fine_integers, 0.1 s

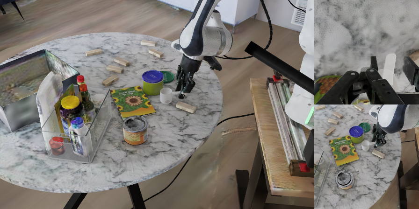R 451 -81 30, 25 11 -96, -33 94 2, 41. Camera 425 992 814, 8 -78 -62, -99 -10 -1
45068,-8133,3021,-4745,28304,907,4142

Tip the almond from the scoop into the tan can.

45166,-8383,3115,-4894,28217,712,4156
